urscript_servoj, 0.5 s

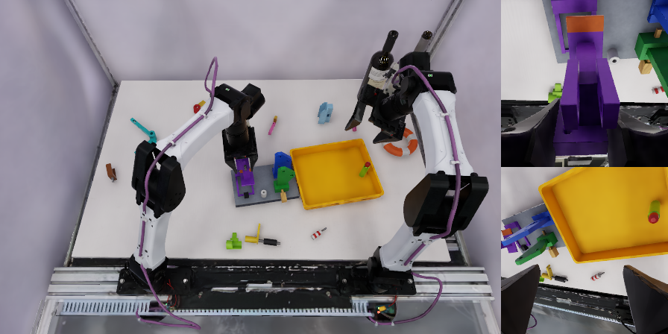R joints -5 98 100 -72 -19 16, 351 -269 233, 34 30 -89, -23 -89 -39, 84. L joints -36 120 112 -81 3 -43, 293 57 146, -1 -6 -100, 12 -99 6, 36. Camera -170 12 970, 49 3 -87, 1 -100 -3
servoj([-0.0924, 1.7144, 1.7539, -1.2633, -0.3268, 0.2863]) # right
rq_move(0) # right
servoj([-0.6210, 2.0946, 1.9612, -1.4152, 0.0505, -0.7420]) # left
rq_move(146) # left

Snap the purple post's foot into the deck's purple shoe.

servoj([-0.6240, 2.0793, 1.8690, -1.3663, 0.0459, -0.7509]) # left
rq_move(255) # left
